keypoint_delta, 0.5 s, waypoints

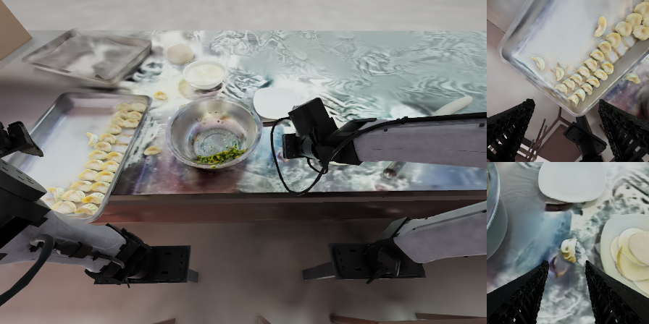R 158 481 377, -8 77 63, 99 0 13, 55. L -480 357 226, -14 97 19, 79 -1 61, 94. Camera 541, 1 84 54, 100 -1 0

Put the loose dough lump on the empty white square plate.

R494537529513501504504500497
